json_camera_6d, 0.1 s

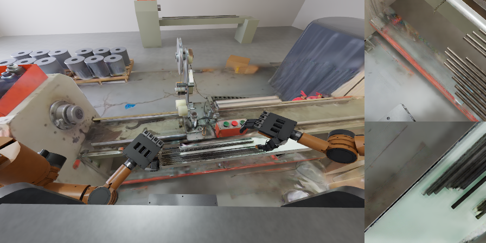R 415 101 714, 0 65 76, 19 75 -64, 98, tips -95 -61 159, -137 -164 150, -115 -186 147, -38 -91 42, -19 -109 35. L -146 181 702, -2 51 86, -5 -86 51, 31, tips -96 79 144, -90 108 147, -66 125 146, -37 90 43, -18 109 35. Base. Head 0 50. Camera 853, 0 -65 -76
{"right": {"position": [0.415, 0.101, 0.714], "rotation": [0.982, -0.142, 0.123, 0.188, 0.749, -0.635], "gripper": 0.098, "thumb": [-0.095, -0.061, 0.159], "index": [-0.137, -0.164, 0.150], "middle": [-0.115, -0.186, 0.147], "ring": [-0.038, -0.091, 0.042], "little": [-0.019, -0.109, 0.035]}, "left": {"position": [-0.146, 0.181, 0.702], "rotation": [-0.999, 0.032, -0.042, -0.049, -0.860, 0.508], "gripper": 0.031, "thumb": [-0.096, 0.079, 0.144], "index": [-0.090, 0.108, 0.147], "middle": [-0.066, 0.125, 0.146], "ring": [-0.037, 0.090, 0.043], "little": [-0.018, 0.109, 0.035]}, "base": [0.000, 0.000, 0.000], "head": [0.000, 0.872]}

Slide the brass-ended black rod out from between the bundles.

{"right": {"position": [0.415, 0.101, 0.714], "rotation": [0.982, -0.142, 0.123, 0.187, 0.749, -0.635], "gripper": 0.098, "thumb": [-0.095, -0.061, 0.159], "index": [-0.138, -0.165, 0.150], "middle": [-0.115, -0.187, 0.147], "ring": [-0.038, -0.091, 0.042], "little": [-0.019, -0.109, 0.034]}, "left": {"position": [-0.145, 0.181, 0.702], "rotation": [-0.999, 0.032, -0.042, -0.049, -0.860, 0.508], "gripper": 0.030, "thumb": [-0.096, 0.079, 0.144], "index": [-0.090, 0.108, 0.147], "middle": [-0.067, 0.125, 0.146], "ring": [-0.037, 0.091, 0.043], "little": [-0.018, 0.109, 0.035]}, "base": [0.010, 0.004, 0.000], "head": [0.000, 0.870]}
